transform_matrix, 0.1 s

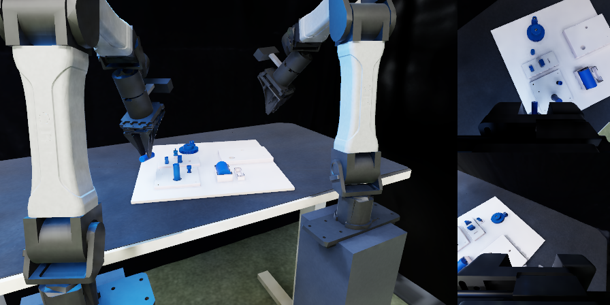R 419 -326 137, 62 27 -74, 44 -90 4, 26. L 344 82 88, 29 -27 -92, -65 -76 2, 11. Camera -364 195 344, 85 -40 -35, -43 -90 -1
right matrix: 0.650 0.439 0.621 0.419 0.347 -0.898 0.271 -0.326 0.676 0.040 -0.736 0.137; gripper: 0.026
left matrix: 0.700 -0.654 0.286 0.344 -0.595 -0.756 -0.272 0.082 0.394 0.020 -0.919 0.088; gripper: 0.011

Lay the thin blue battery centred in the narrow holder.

right matrix: 0.647 0.509 0.567 0.397 0.382 -0.861 0.337 -0.332 0.659 -0.001 -0.752 0.121
left matrix: 0.743 -0.567 0.357 0.341 -0.507 -0.824 -0.254 0.051 0.438 0.008 -0.899 0.106; gripper: 0.000
